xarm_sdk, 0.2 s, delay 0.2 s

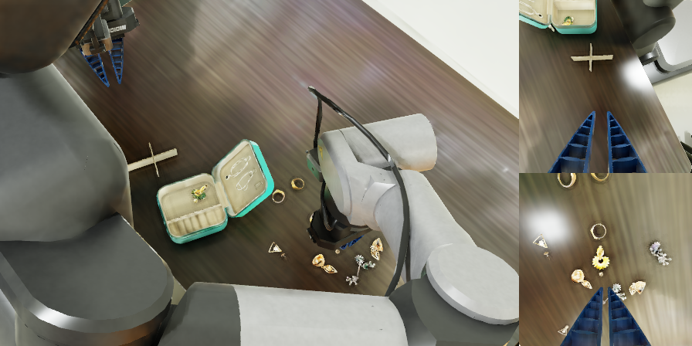R 348 -172 51, 0 0 -100, 98 -19 0, 6. L 224 268 104, -18 -47 -86, -94 34 0, 15. Camera 32 -357 955, 28 35 -89, 78 -62 0
right.set_servo_cartesian([348.5, -172.4, 50.7, -179.9, 0.0, 79.3])
right.set_gripper_position(48)
left.set_servo_cartesian([223.9, 268.4, 103.8, 179.7, -30.2, -110.0])
left.set_gripper_position(125)

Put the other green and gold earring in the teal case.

right.set_servo_cartesian([348.0, -144.5, 35.9, -179.9, 0.0, 75.6])
right.set_gripper_position(297)
left.set_servo_cartesian([223.9, 268.5, 103.8, 179.7, -30.2, -110.0])
left.set_gripper_position(134)
